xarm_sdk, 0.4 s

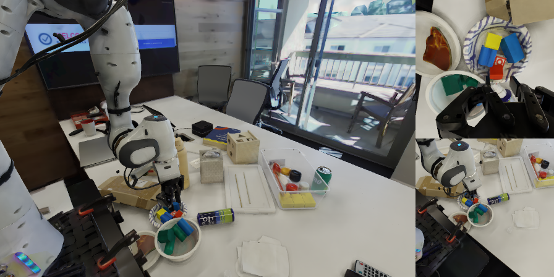R 396 -6 96, 4 -5 -100, 92 39 1, 41. Camera 134 -514 655, 58 68 -46, 75 -66 -2
arm.set_servo_cartesian([396.4, -5.5, 95.9, 179.3, 3.6, 112.7])
arm.set_gripper_position(396)

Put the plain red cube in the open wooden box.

arm.set_servo_cartesian([397.9, -7.1, 62.3, 179.8, 6.0, 111.8])
arm.set_gripper_position(395)
